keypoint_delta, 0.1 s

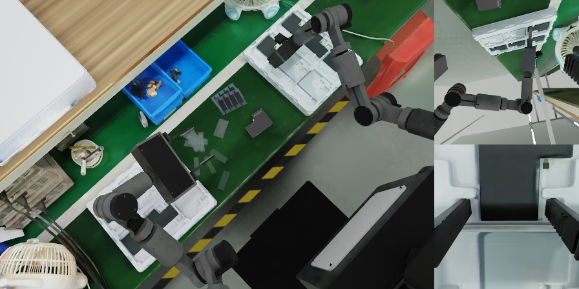R 210 1147 610, -19 96 20, 71 -1 70, 55. L -46 942 242, 62 52 58, -58 -20 79, 87. Camera 1187, 0 97 25, 100 0 0

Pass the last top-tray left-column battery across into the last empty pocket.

R501502500516499516481500482 L510485508489531485475531486
